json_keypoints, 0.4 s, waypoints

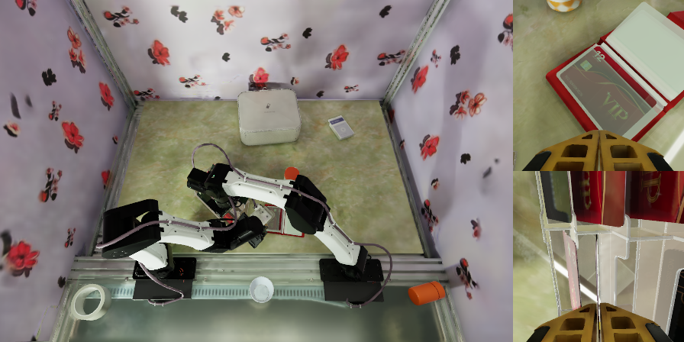R 197 106 72, 12 -1 -99, 72 -69 10, 0. L 144 -16 51, 51 -53 -67, -73 -68 -2, 0. Camera -182 1 977, 50 1 -87, 1 -100 0
{"right": {"points": [182.6, 107.2, 191.2, 190.2, 113.1, 71.1, 204.8, 99.1, 73.1]}, "left": {"points": [82.8, 48.0, 131.6, 137.2, -22.6, 50.6, 151.8, -8.9, 51.0]}}

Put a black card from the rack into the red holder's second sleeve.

{"right": {"points": [157.1, 76.6, 282.7, 172.2, 108.1, 167.5, 186.4, 94.1, 167.3]}, "left": {"points": [82.8, 48.0, 131.6, 137.2, -22.5, 50.5, 151.8, -8.9, 50.9]}}
